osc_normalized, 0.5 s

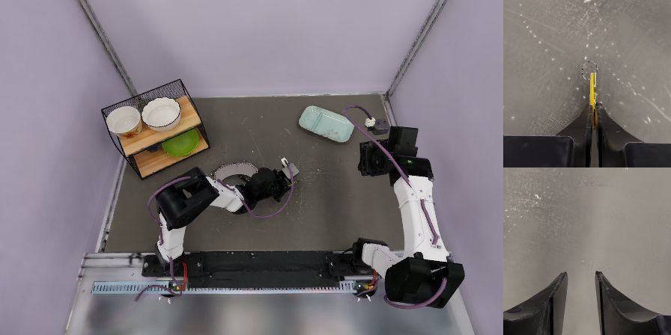R 269 -320 189, 64 10 -76, 15 -99 0, 28. L 274 -94 35, 47 -77 -42, -85 -52 0, 4. Camera -165 16 960, 49 3 -87, 0 -100 -3

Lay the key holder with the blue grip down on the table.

[0.000, 0.000, 0.000, 0.000, 0.000, 0.000, 0.36, -0.002, 0.002, -0.017, -0.003, 0.001, -0.003, 1.00]
